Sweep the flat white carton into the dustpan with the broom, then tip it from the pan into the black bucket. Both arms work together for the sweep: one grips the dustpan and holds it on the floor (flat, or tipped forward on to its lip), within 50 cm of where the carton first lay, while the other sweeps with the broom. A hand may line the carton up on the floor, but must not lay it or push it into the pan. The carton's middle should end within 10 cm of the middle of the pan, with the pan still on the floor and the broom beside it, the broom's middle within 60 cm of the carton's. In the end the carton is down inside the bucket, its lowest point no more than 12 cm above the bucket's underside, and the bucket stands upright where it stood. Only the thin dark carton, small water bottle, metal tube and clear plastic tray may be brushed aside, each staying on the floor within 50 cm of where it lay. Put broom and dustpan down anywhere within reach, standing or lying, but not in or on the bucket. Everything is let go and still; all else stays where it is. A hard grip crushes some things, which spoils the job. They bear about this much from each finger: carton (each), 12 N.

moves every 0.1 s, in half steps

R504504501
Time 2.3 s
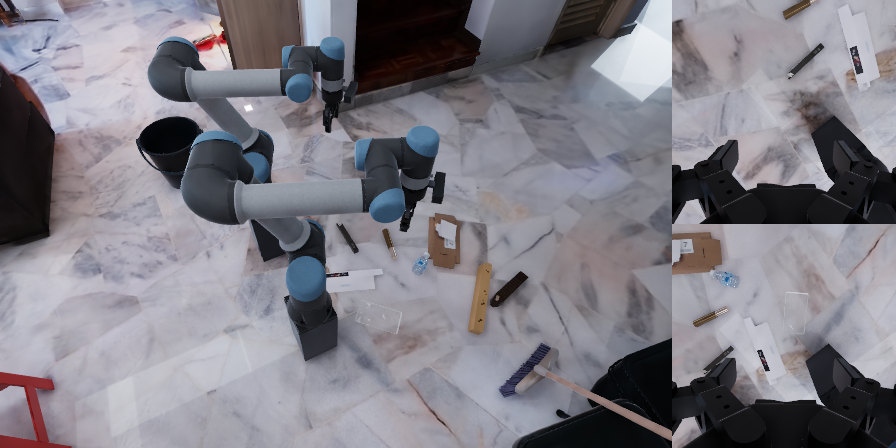C553 R550710413501600498474499403085 L496713527498600501471500404085

R516516500500498500500
R534534497502496501500
R555560497503492503500
R576590493505488504500
R594618490506486505500
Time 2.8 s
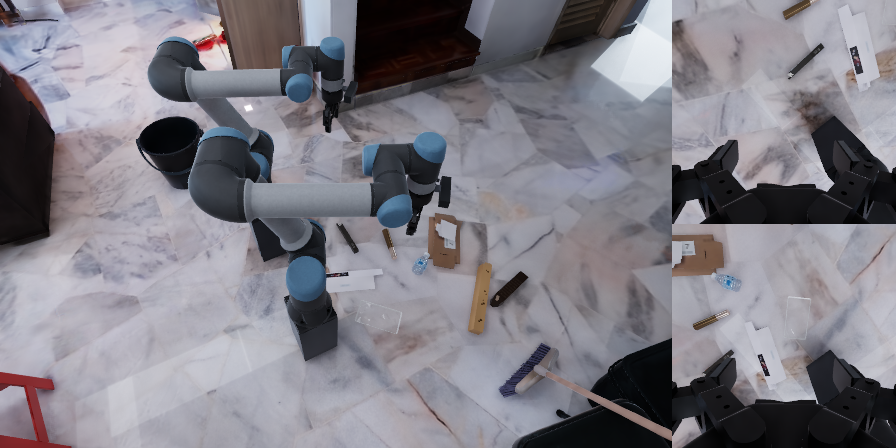C553 R556715412501600499477500403085 L496713527498600501471500404085

R605648487508482506500
R612676482508480506500
R610702478509478508500
R601726473509476508500
R588744470510474506500
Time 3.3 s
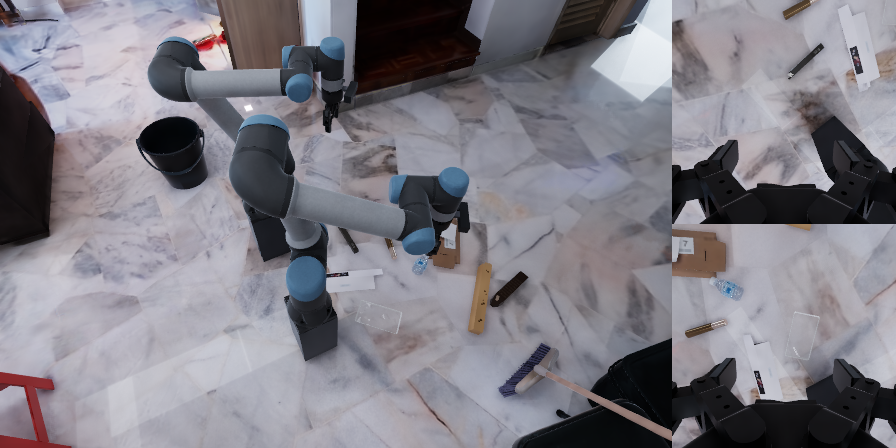C553 R573741410498600503488503401085 L496713527498600501471500404085

R560694475509480505500
R544702472509478505500
R526712472512476505500
R510734469512474505500
R492750469515472504500
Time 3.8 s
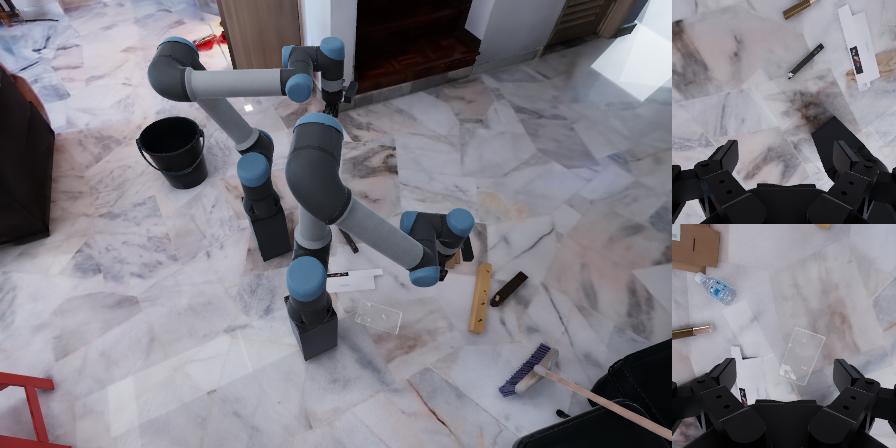C553 R581773405495600508500508400085 L496713527498600501471500404085

R469754471516472503500
R447746476516470503500
R426730482516470503500
R408710488517472501500
R397688495516472500500
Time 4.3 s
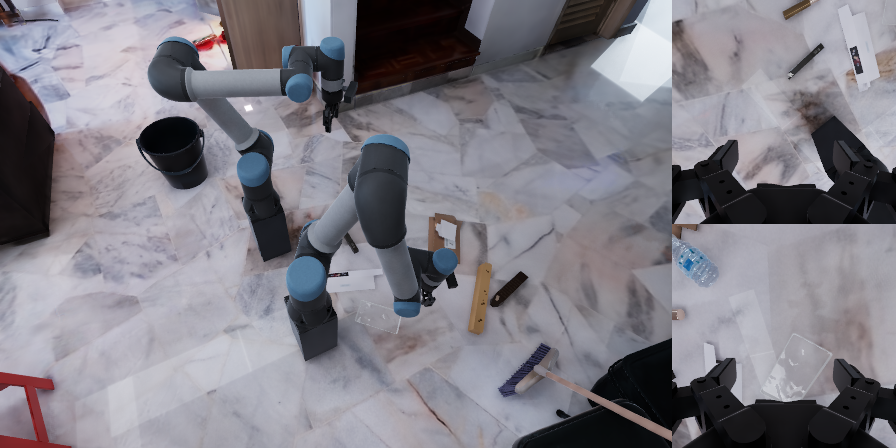C553 R574809402493599515515516402085 L496713527498600501471500404085

R389664501516474500500
R387640507514476499500
R389616511514478499500
R395596513513480497500
R405574514511484499500
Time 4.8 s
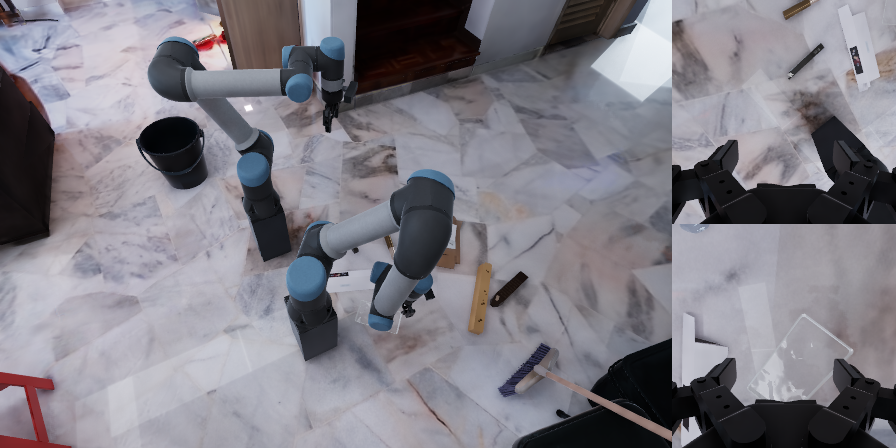C553 R559830402492597521528522407085 L496713527498600501471500404085

R417558514510486498500
R433542514508488499500
R450528510506492500500
R465516507504496501500
R478508505
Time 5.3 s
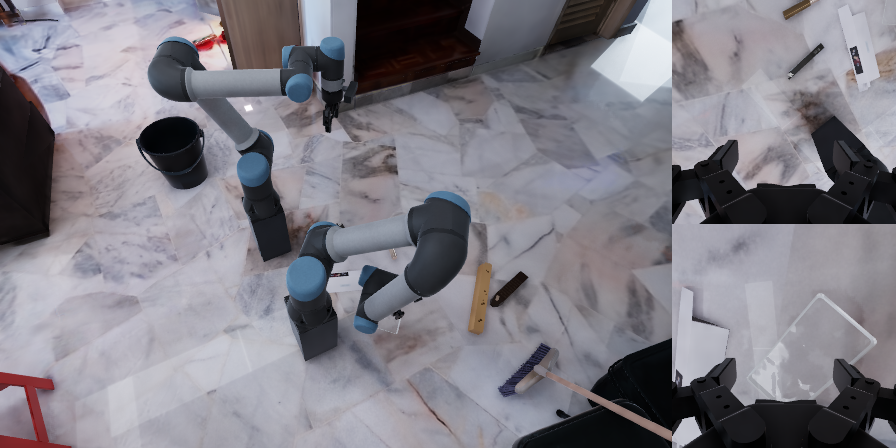C553 R551836404492597524533525409085 L496713527498600501471500404085

R486504504
R489502504
R492502504
R493500502
R496500502
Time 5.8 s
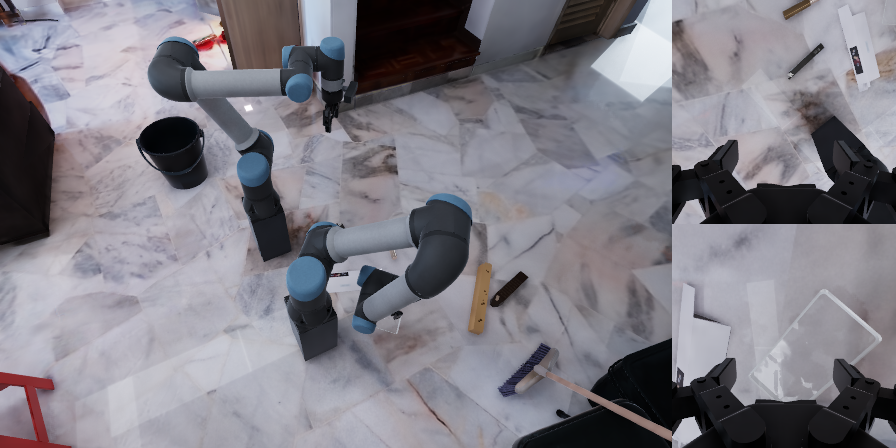C553 R549836404491597524533526409085 L496713527498600501471500404085

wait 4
R503512500
R507544498
R510586498
R507624498
R501642498
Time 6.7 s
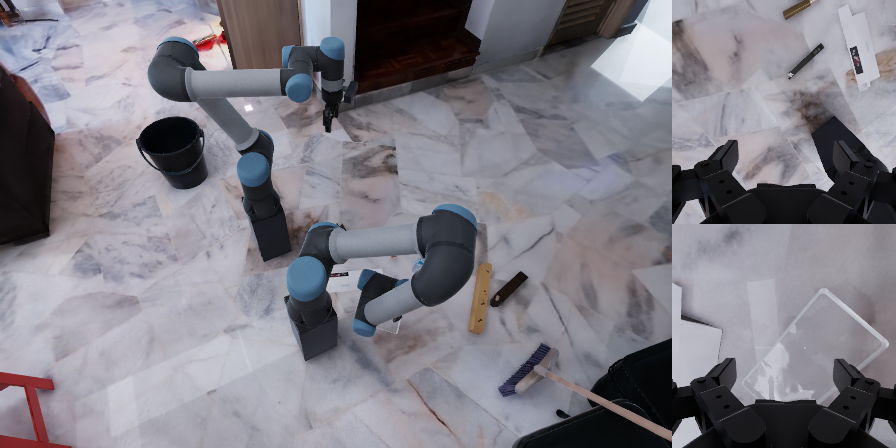C553 R550845404490596525533526409085 L496713527498600501471500404085

R497628500
R496594502
R497558500
R500532500
R501516498
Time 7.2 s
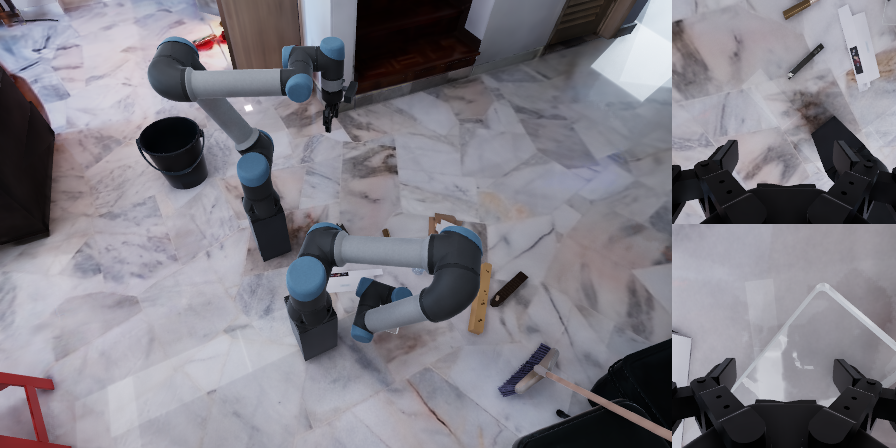C553 R549858404490596525533526409085 L496713527498600501471500404085

R501508498
R503504500
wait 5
R501500496
R504500483500506500500
R511498462500514500500
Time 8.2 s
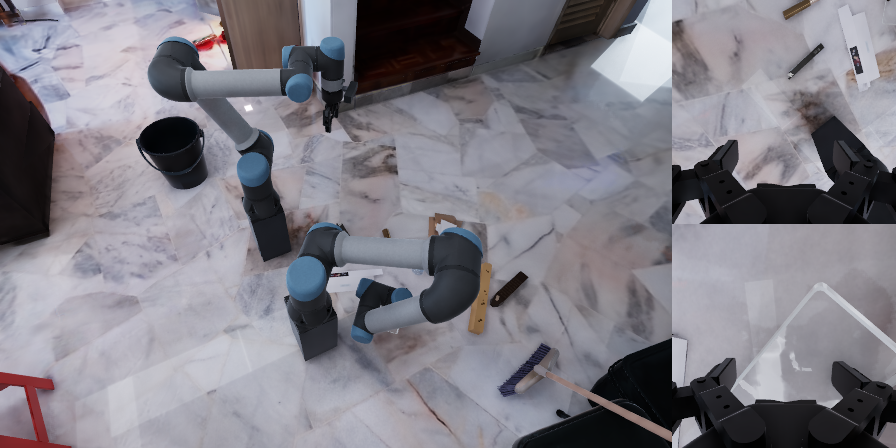C553 R549859404491597524532526409085 L496713527498600501471500404085

R518498435500524500500
R523500407500534500500
R526500378500546500500
R523500352500556500500
R515498327500564500500
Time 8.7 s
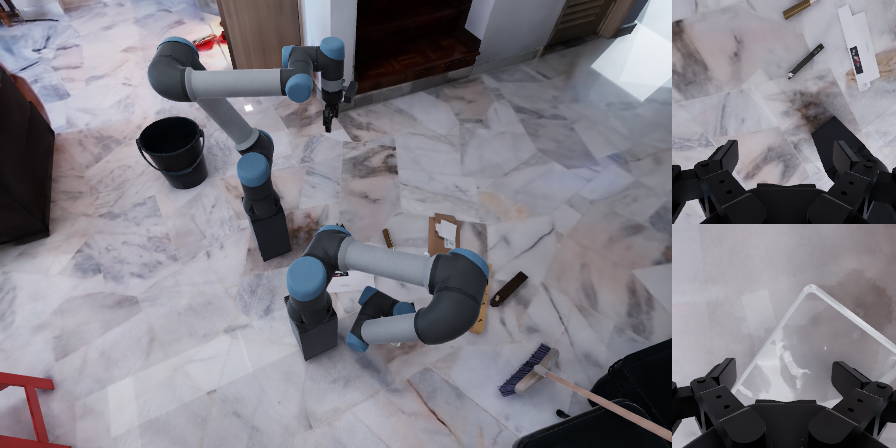C553 R553859389496597526515526405085 L496713527498600501471500404085

R503498307500572500500
R488500291500578500500
R468500280500582500500
R446500272500586500500
R423500271500590500500
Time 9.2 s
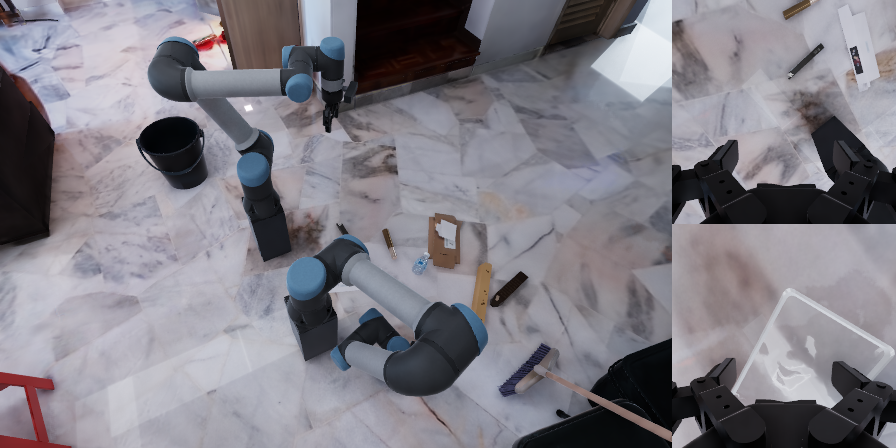C553 R551859358506597525476526406085 L496713527498600501471500404085

R401500276500592500500
R379500286500592500500
R361500299500590500500
R345500318500588500500
R336500338500586500500
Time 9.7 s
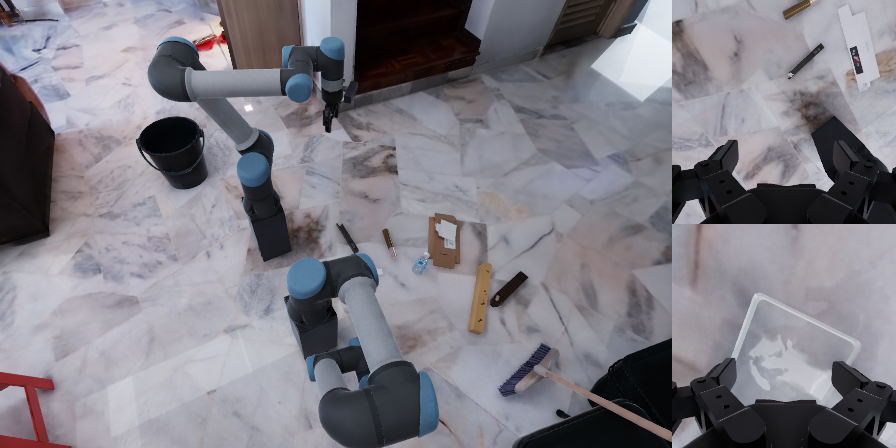C553 R534859326517597519436526428085 L496713527498600501471500404085

R332500361500582500500
R334500384500576500500
R341498406502568501500
R354498425502560501500
R372498444503552500500
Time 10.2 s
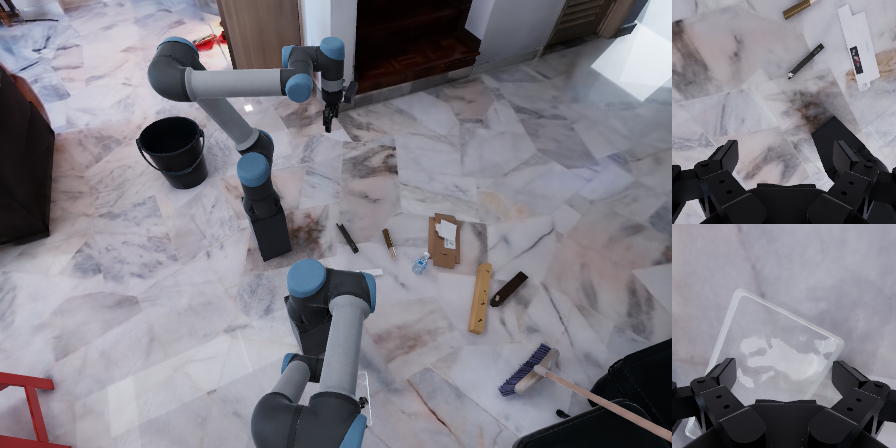C553 R510859308523597511414526457085 L496713527498600501471500404085

R396498459500542500500
R422498471500530500500
R450498482500520500500
R471498491500512500500
R485498496500506500500
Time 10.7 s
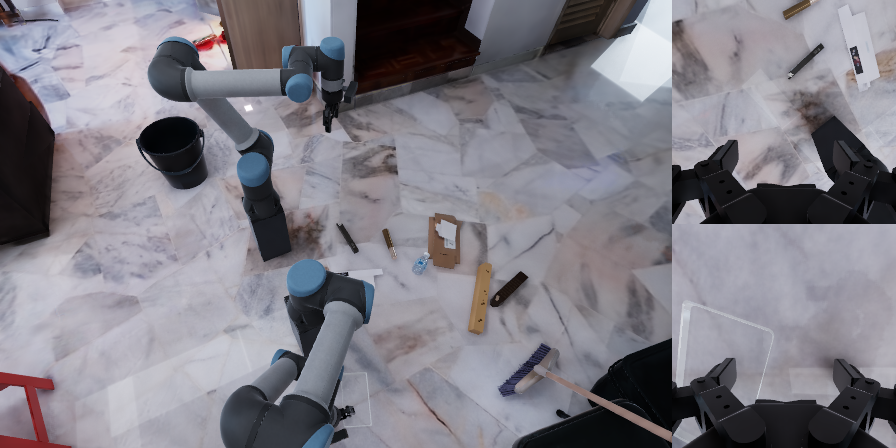C553 R499859304524597508408526471085 L496713527498600501471500404085

R491498498
R496498499
hold
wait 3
L506502500
L520512498
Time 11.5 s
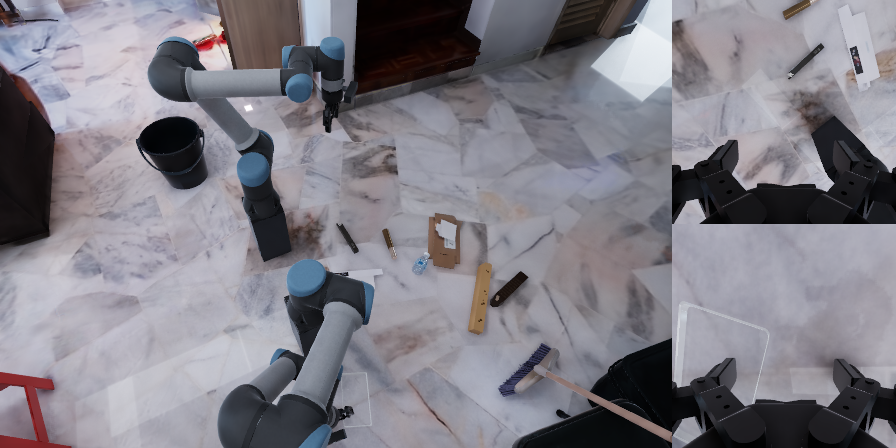C553 R499859304525597508408526472085 L496713527498600501471500404085

L541526498503500500500
L569544495504498498500
L596564492505498497500
L621588487505496497500
L642610481508496496500
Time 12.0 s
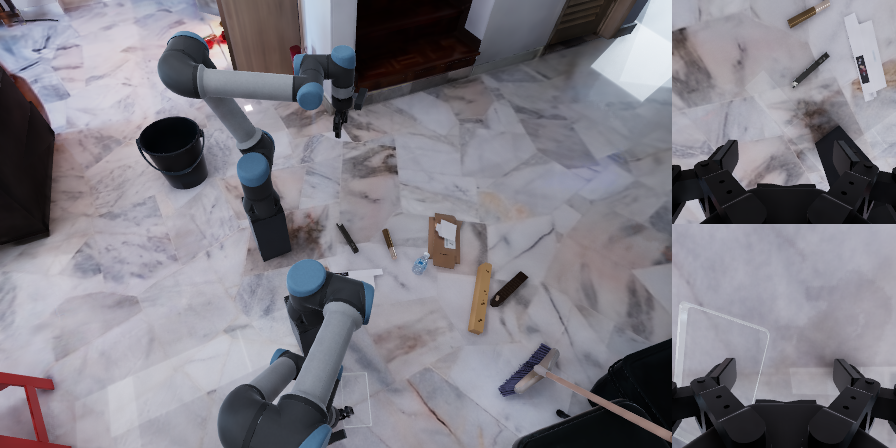C553 R499858303525597508408526471085 L507720526499600502472502404085

L657634472508496496500
L666658464509496495500
L667682457511494493500
L663702449511494493500
L621660458508494494500
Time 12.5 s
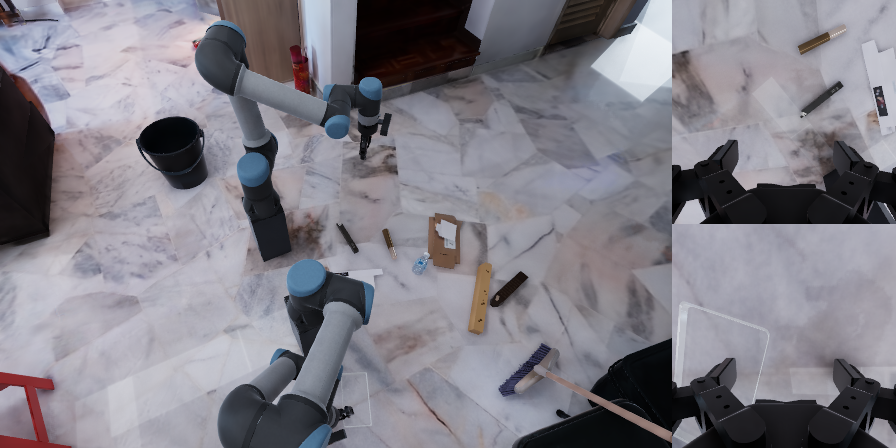C553 R499858303525597508408526471085 L531744521501600507475507404085

L612674453508494494500
L601688449509494492500
L596714442509494492500
L587734437511494491500
L561686449509496492500
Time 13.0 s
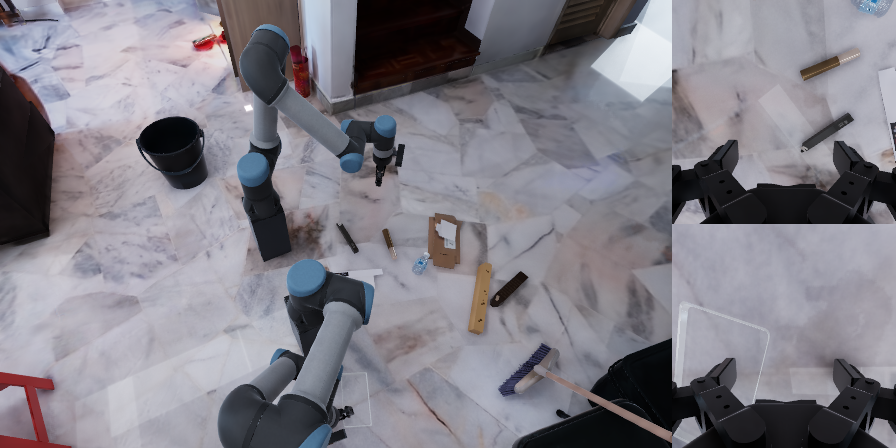C553 R499858303525597508408526471085 L547773513505599512478513403085

L547690448508496491500
L532694449508496491500
L518706447508494491500
L505714447509494489500
L490710453507494488500
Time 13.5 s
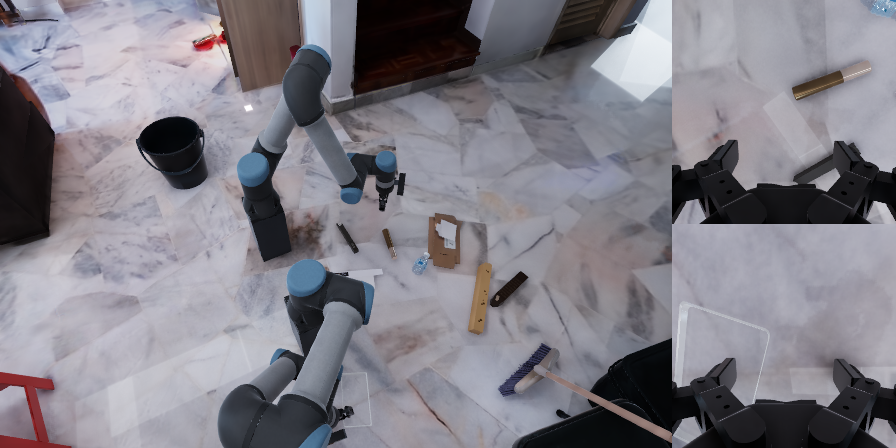C553 R499858303525597508408526471085 L552803505509598516481518403085

L478698458507494488500
L467680465506494490500
L461658472505496491500
L458636478505496491500
L460612485504496493500
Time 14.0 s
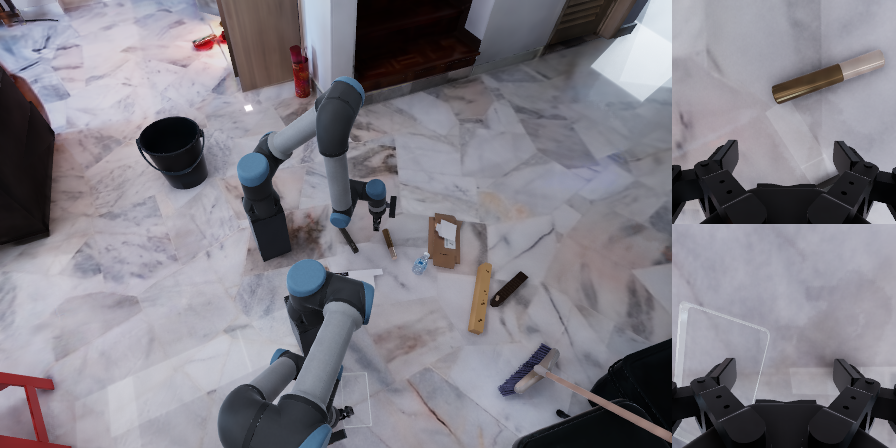C553 R499858303525597508408526471085 L547829500514597520485522404085

L465588489502498494500
L474562494
L483538496
L490522497
L496512499
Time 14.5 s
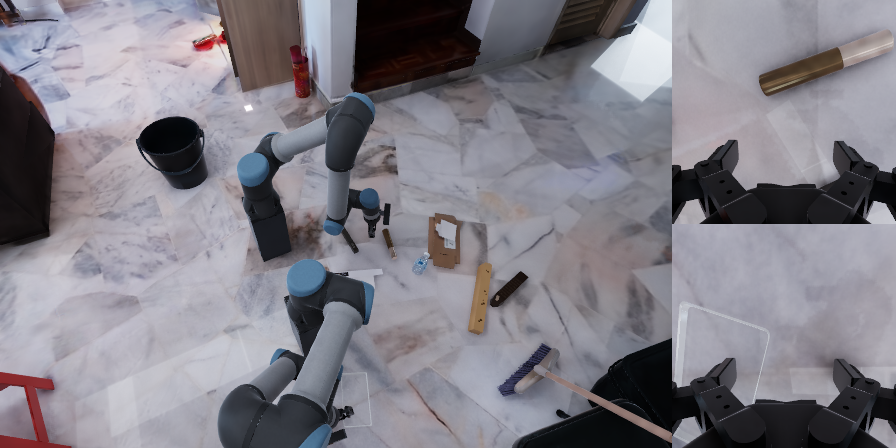C553 R499858303525597508408526471085 L543838499515597521486523404085

L498506499
hold
hold
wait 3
L498512480
L486542433
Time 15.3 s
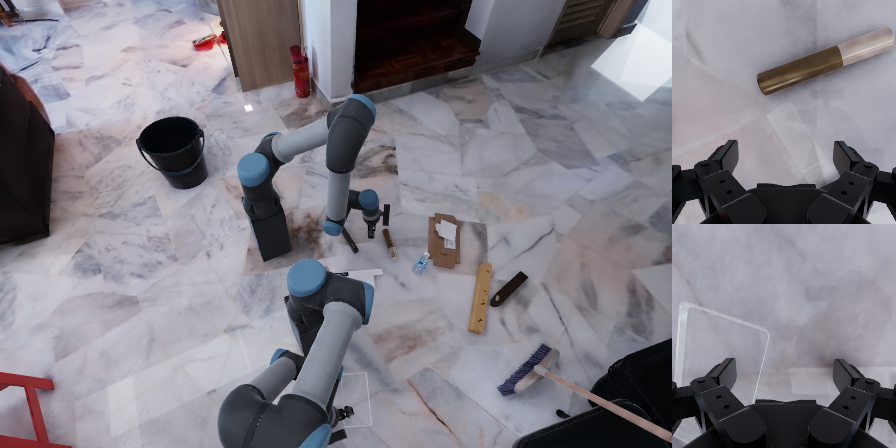C553 R499858303524597508408526471085 L543839498515597521486523404085

L468580376
L446614332
L429628317
L431614343
L446582390
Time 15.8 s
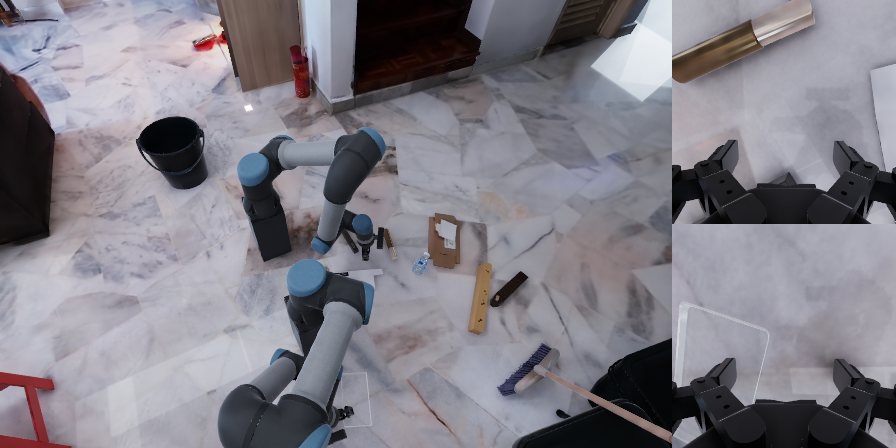C553 R499858303524597508408526471085 L536854476515597521486523404085

L466550432
L483526465
L491512482
L496504492
L501502496
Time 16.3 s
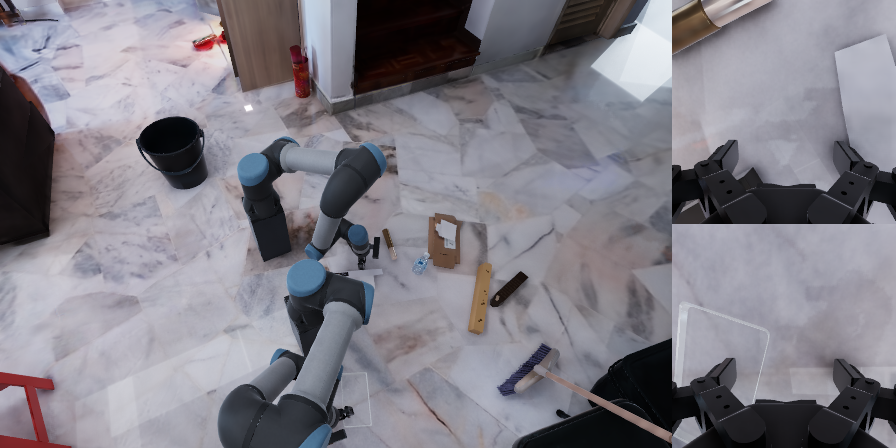C553 R499858303524597508408526471085 L532859470515597521486523404085

hold
hold
hold
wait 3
L503500487500506497500
L515500448497524495500
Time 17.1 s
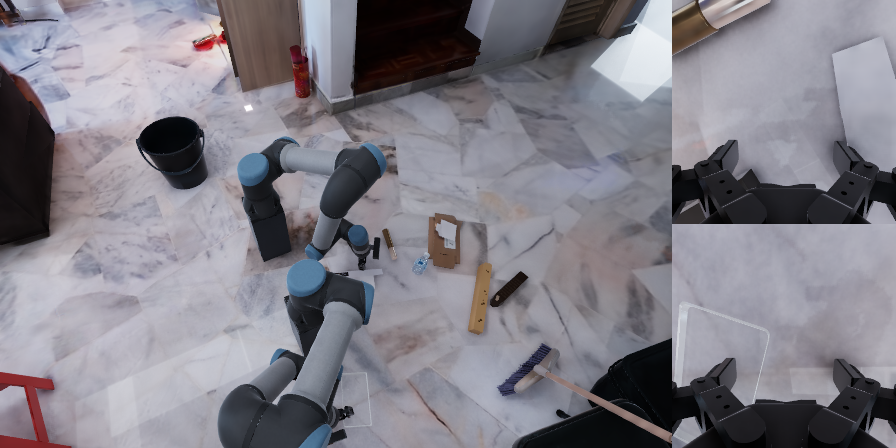C553 R499858303524597508408526471085 L533859469516597521485523404085

L530498390495550491500
L543496325492580485500
L544492268490604481500
L536488230490618478500
L522488281493594481500
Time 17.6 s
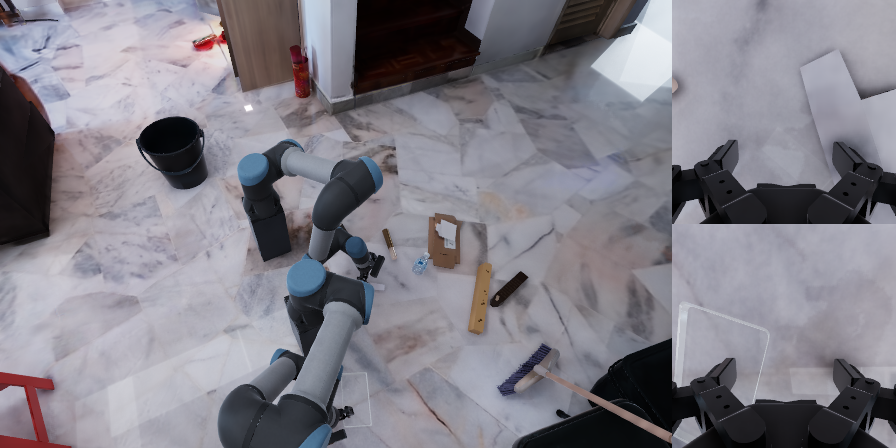C553 R499858303524597508408526471085 L539858444529595507450522416085

L507486284494592479500
L494484305494582479500
L490486338496568483500
L491490383497550487500
L491494427498530493500
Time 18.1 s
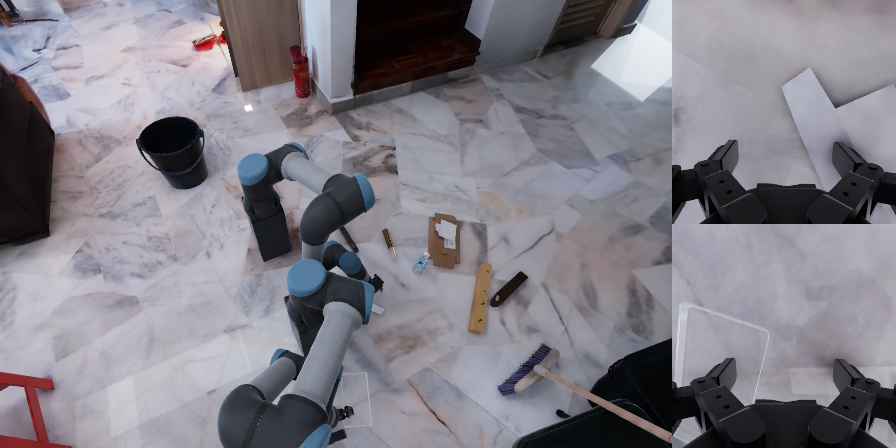C553 R499858303524597508408526471085 L539856417538592492423526441085

L494498461498516496500
L495500481498508499500
L496500489
L498500493
L498500496
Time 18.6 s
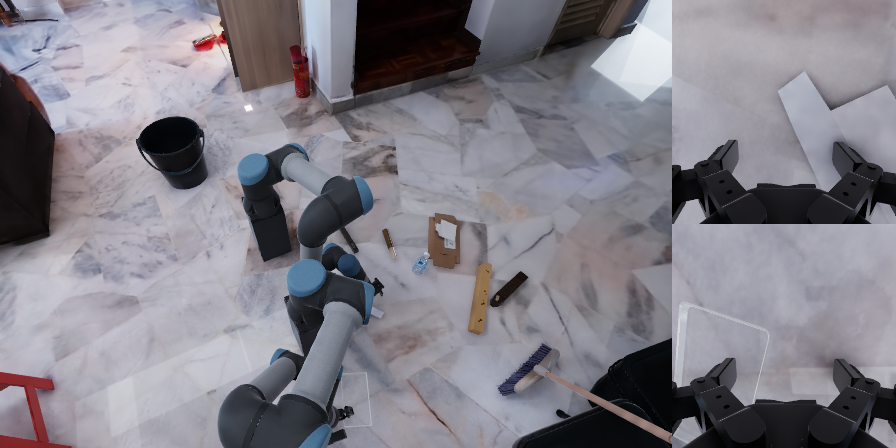C553 R499858303524597508408526471085 L539856413538592489421526445085

hold
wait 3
L485498506500498503500
L450486516495492512500
L396470533492482525500
L340448554491470539500
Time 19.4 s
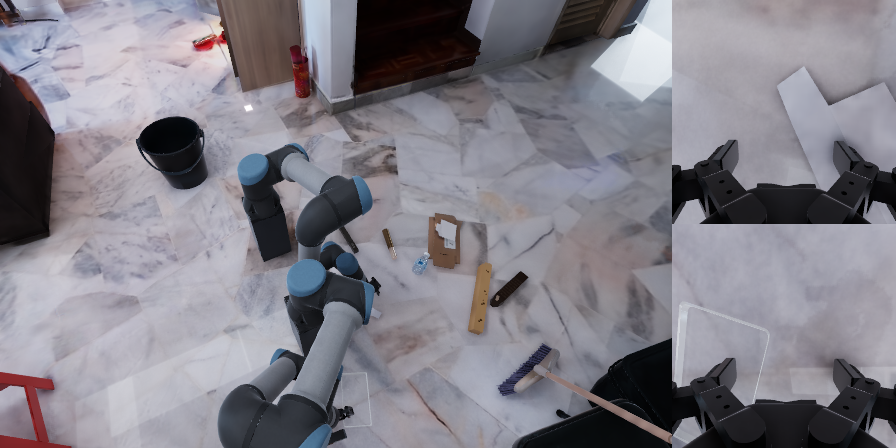C553 R499858303524597508408526471085 L533855415534593489421522443085

L294426577490460552500
L266410598492452559500
L313424583494460547500
L316420591498460546500
L337422588502462541500
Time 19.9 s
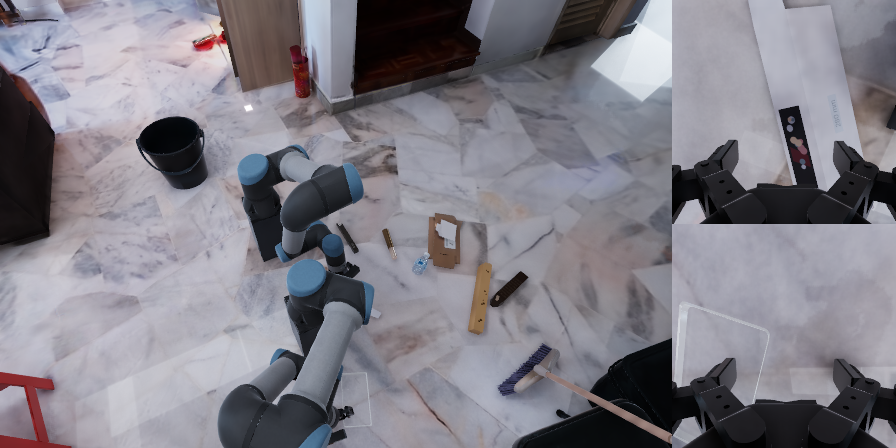C553 R499858303524597508408526471085 L503844427511599490432500427085

L365432577503468534500
L404450555503478524500
L442466535501486514500
L469480518502492507500
L485488508
